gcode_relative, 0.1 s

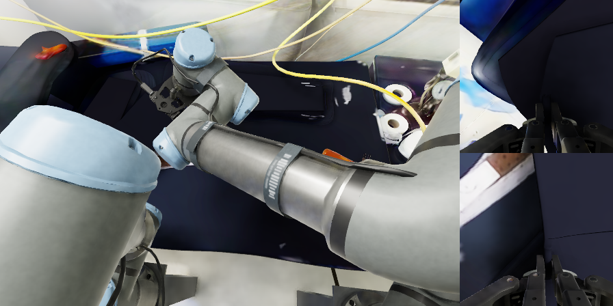R 507 225 150, 21 32 -92, 50 78 38, 9. L 190 602 154, 0 0 -100, 61 -79 0, 9. Camera 72 1 758, 44 10 -89, 11 -99 -6

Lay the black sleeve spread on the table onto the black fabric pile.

T1 G91 G1 X12.8 Y24.3 Z0.1 A0.9 B-0.3 C3.1 S0.0
T2 G91 G1 X-5.1 Y4.2 Z0.1 A0.2 B0.0 C2.9 S0.3
